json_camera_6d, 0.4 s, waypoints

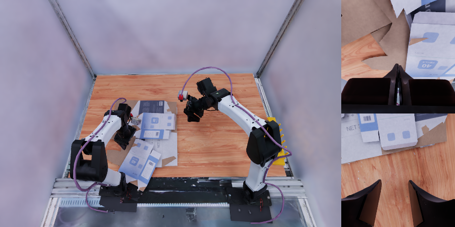R 99 9 951, -62 29 73, 23 -82 52, 52. L -239 173 954, 1 53 85, 91 35 -23, 0. Camera 953, -2 -53 -85
{"right": {"position": [0.099, 0.009, 0.951], "rotation": [-0.748, -0.488, -0.449, 0.226, -0.825, 0.518], "gripper": 0.052}, "left": {"position": [-0.239, 0.173, 0.954], "rotation": [0.415, -0.771, 0.484, 0.910, 0.348, -0.226], "gripper": 0.000}}

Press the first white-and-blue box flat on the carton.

{"right": {"position": [0.099, 0.008, 0.951], "rotation": [-0.749, -0.488, -0.449, 0.227, -0.825, 0.518], "gripper": 0.053}, "left": {"position": [-0.216, 0.190, 0.977], "rotation": [0.461, -0.744, 0.484, 0.888, 0.388, -0.248], "gripper": 0.000}}
